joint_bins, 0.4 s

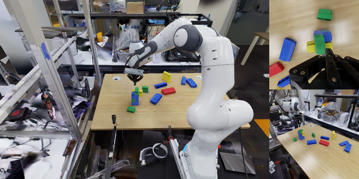R joints 17 33 25 -104 -17 134 53, 496 415 215, -2 1 -100, 7 100 1, 0. Camera -435 270 919, 77 12 -63, 16 -99 0

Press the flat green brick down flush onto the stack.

128 128 127 128 128 128 128 1
